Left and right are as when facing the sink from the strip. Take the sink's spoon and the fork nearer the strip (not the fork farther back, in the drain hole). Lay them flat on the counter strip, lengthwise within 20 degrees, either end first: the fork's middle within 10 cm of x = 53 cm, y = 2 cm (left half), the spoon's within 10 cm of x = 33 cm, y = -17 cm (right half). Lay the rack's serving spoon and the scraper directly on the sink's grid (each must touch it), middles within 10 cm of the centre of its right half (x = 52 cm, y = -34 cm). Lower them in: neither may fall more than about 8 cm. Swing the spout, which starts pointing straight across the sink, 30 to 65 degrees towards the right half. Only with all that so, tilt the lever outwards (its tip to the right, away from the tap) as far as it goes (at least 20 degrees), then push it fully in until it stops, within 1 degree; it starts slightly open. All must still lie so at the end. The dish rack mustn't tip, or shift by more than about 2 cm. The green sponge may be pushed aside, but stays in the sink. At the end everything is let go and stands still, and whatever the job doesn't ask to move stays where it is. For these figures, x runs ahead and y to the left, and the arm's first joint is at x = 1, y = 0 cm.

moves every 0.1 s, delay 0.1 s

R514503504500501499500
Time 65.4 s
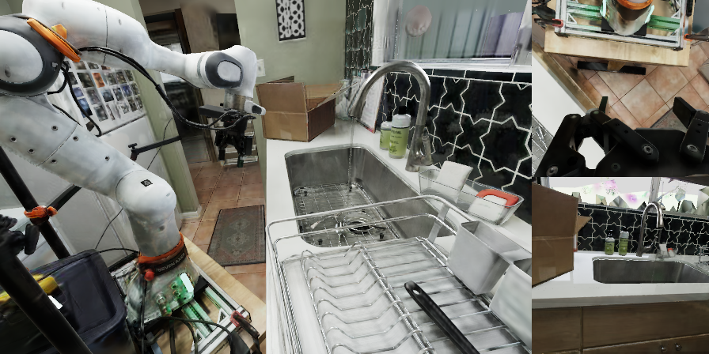C526 R459575429471594481425490565087e392488363

R529507507501502498500
R542510510501503497500
R536507507500503498500
R540508508499503498500
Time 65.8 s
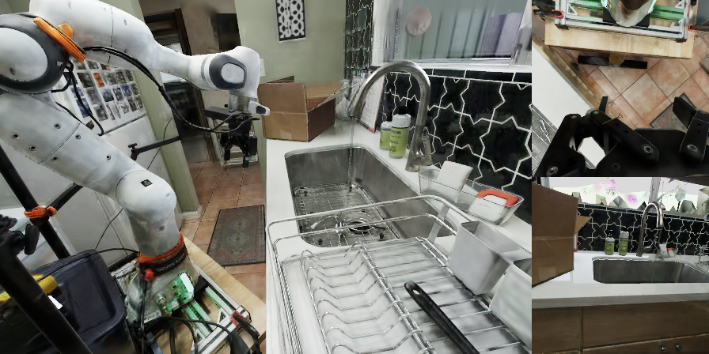C526 R466578431474595484426491567087e395487366

R544508509500503498500
R551510511500503497500
R554512511500503497460
R555514512500503497460
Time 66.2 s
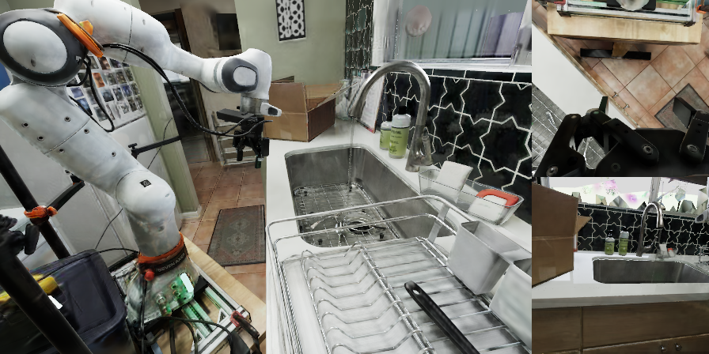C526 R479581435477596487429492570080e403485373

R555516512500503497460
R542511508499501498460
R541512508499501498460
R543513509500501497466
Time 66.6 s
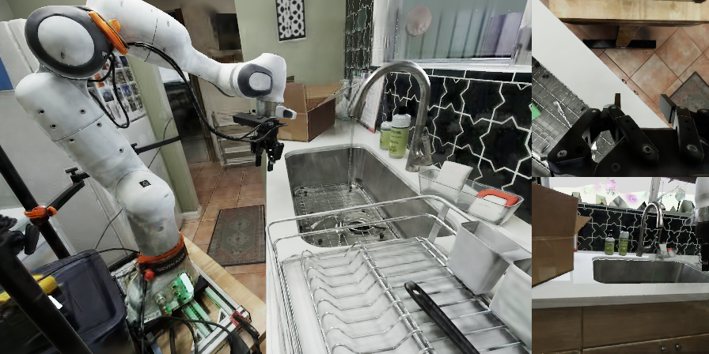C526 R489585438479597489432494573047e410484379

R548516510500502497476
R551520511500502497485
R552523511500502497495
R552525512500502497500
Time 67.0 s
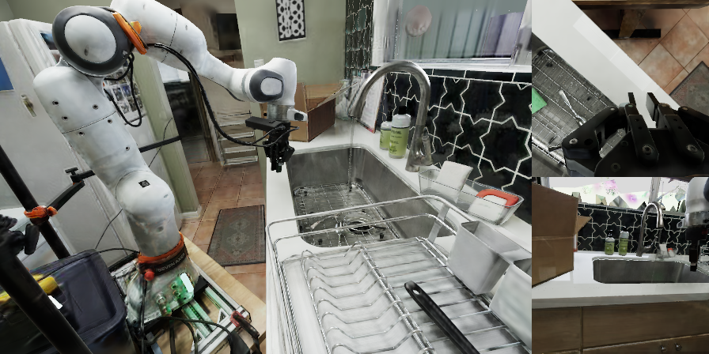C526 R500591442483598491434496575022e417484385

R551526513500502497500
R550527514501503497500
R548528515501503497500
R546530515502503497500
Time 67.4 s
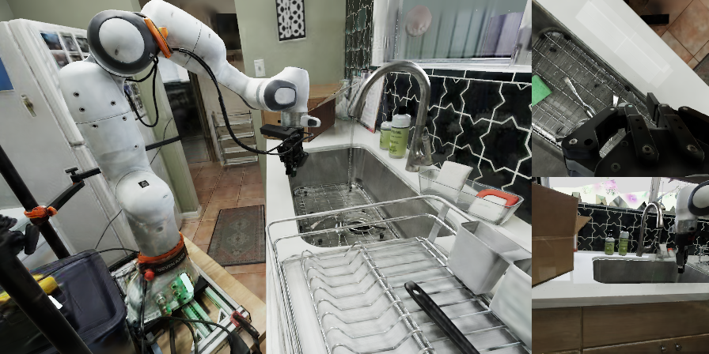C526 R514600445488599492436498577023e428487394

R545531516502504497500
R544532516502504497500
R543534516502504498500
R542536516502504498500
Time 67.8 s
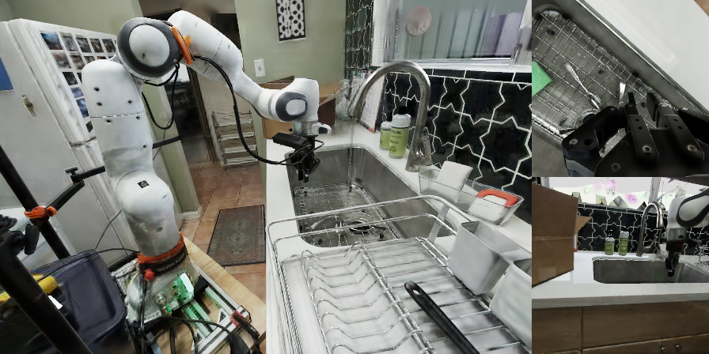C526 R525609449491599494439499579023e436491401

R541537516502504497500
R540539515502504497500
R538540515502504497500
R537540515502504498500
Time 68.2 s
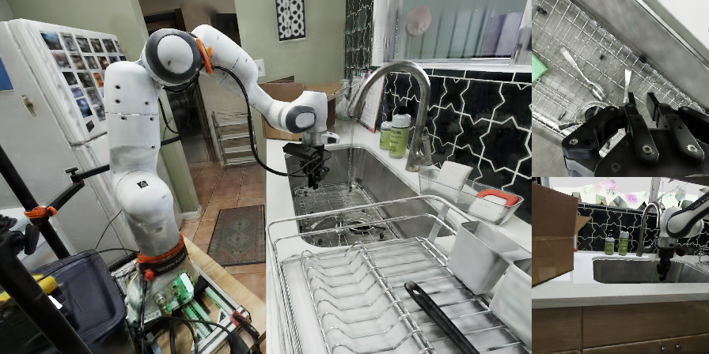C526 R534621453495600496441500581023e445496407

R536541515502504498500
R535542515502504498500
R533541515502504497500
R526532513502503498500
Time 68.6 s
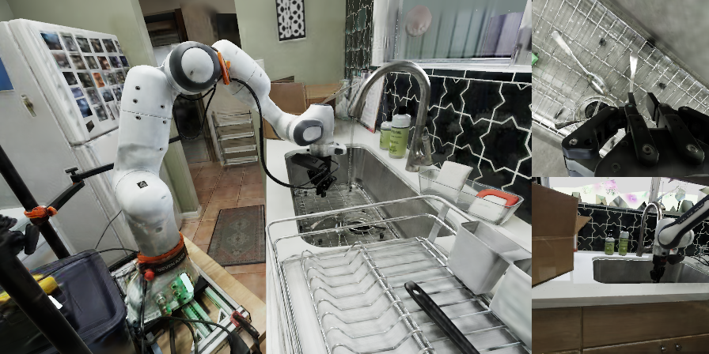C526 R541631456497600497444501583023e452502412

R522527512502503499500
R519523511502503499500
R518520510502503499500
R516518510502503499500
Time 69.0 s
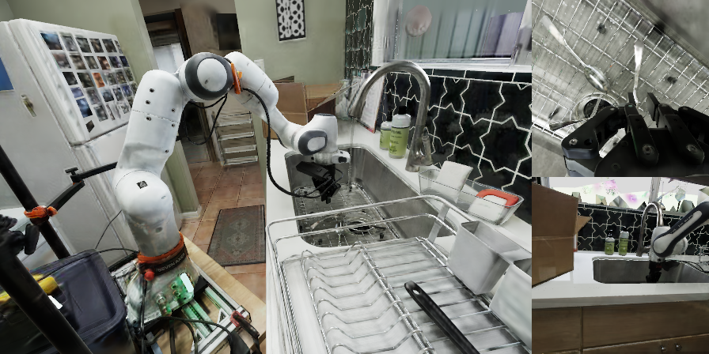C526 R545639458499600497445501583023e456508416

R514516509502503499500
R513513509502503499500
R512512508502503500500
R511511508502503500500
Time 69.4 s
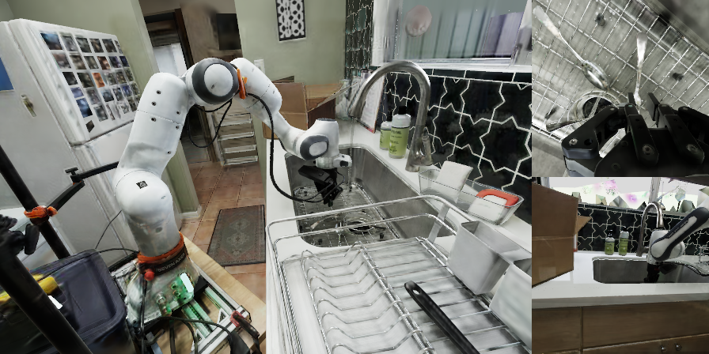C526 R547643459500600498445502584023e459511418

R511511507502503500500
R511510507502503500500
R510508507502502500500
R508505506
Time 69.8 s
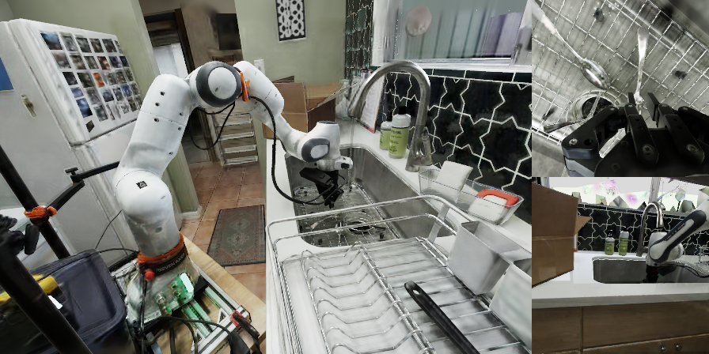C526 R548645459500600498446502584023e460512419

R507503506
R506502505
R506502505
R506502505
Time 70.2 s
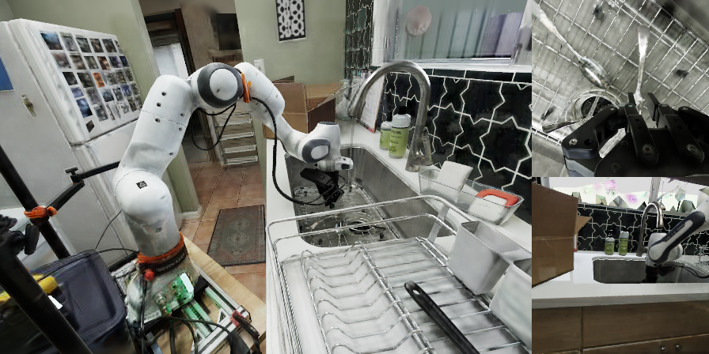C526 R548646460500600499446501584023e461513419

R506502504
R504502502
R502502501
hold
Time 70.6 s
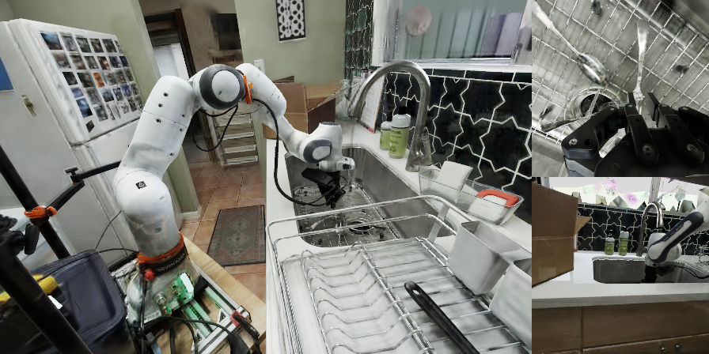C526 R550646461500600500447500585023e462514419

hold
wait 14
R494511499
R490520498
R488526498
